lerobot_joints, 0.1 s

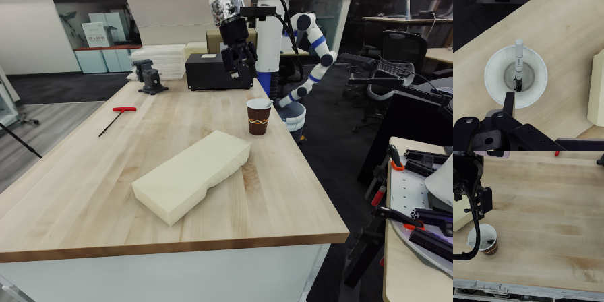R joints 0 25 8 -89 -1 95 7, 581 73 189, -34 -1 -94, -1 100 -1, 87. Camera 272 642 377, 47 -68 -56, -83 -56 -2
{"j1.pos": -0.1, "j2.pos": 24.8, "j3.pos": 7.8, "j4.pos": -89.4, "j5.pos": -0.9, "j6.pos": 95.0, "j7.pos": 6.6, "grip.pos": 100}

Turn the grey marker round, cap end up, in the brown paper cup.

{"j1.pos": -2.4, "j2.pos": 27.5, "j3.pos": 6.5, "j4.pos": -85.4, "j5.pos": -1.4, "j6.pos": 87.7, "j7.pos": 2.7, "grip.pos": 100}
